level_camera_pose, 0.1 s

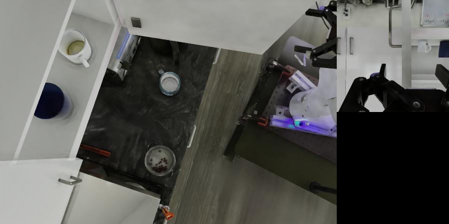R 306 786 281, -88 38 30, -33 0 -95, 87. Camera 1462, 1 99 12, 100 -1 0
R577697320412538530467500405087

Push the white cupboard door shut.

R567697321412537530468500405088
